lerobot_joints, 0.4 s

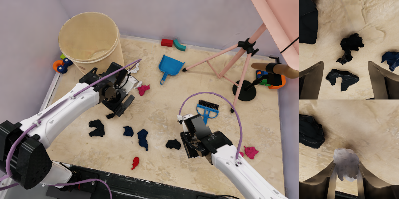R joints 34 91 52 -43 0 4, 204 -160 31, 11 8 -99, 49 -87 -2, 29. L joints -19 104 76 -53 -1 11, 321 200 72, 16 -7 -98, -48 -87 -2, 72. Camera 147 10 755, 32 6 -94, 19 -98 0
{"right_j1.pos": 33.8, "right_j2.pos": 90.8, "right_j3.pos": 51.6, "right_j4.pos": -43.0, "right_j5.pos": -0.4, "right_j6.pos": 4.0, "right_grip.pos": 32, "left_j1.pos": -18.8, "left_j2.pos": 103.6, "left_j3.pos": 76.3, "left_j4.pos": -52.6, "left_j5.pos": -0.6, "left_j6.pos": 10.7, "left_grip.pos": 79}

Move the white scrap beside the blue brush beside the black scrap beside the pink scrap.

{"right_j1.pos": 33.9, "right_j2.pos": 91.5, "right_j3.pos": 50.1, "right_j4.pos": -39.5, "right_j5.pos": 0.4, "right_j6.pos": 3.9, "right_grip.pos": 69, "left_j1.pos": -19.7, "left_j2.pos": 105.2, "left_j3.pos": 76.7, "left_j4.pos": -53.2, "left_j5.pos": 0.3, "left_j6.pos": 10.9, "left_grip.pos": 79}
